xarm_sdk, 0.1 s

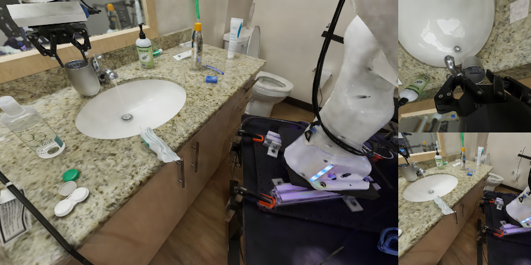R 784 -111 126, 11 -13 -99, 72 69 -1, 60. Camera 301 339 355, 9 -70 -71, -98 -17 5
arm.set_servo_cartesian([783.9, -110.5, 126.3, -179.4, 9.7, 134.1])
arm.set_gripper_position(607)

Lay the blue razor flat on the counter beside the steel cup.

arm.set_servo_cartesian([782.9, -110.4, 125.9, -179.9, 9.7, 135.0])
arm.set_gripper_position(201)
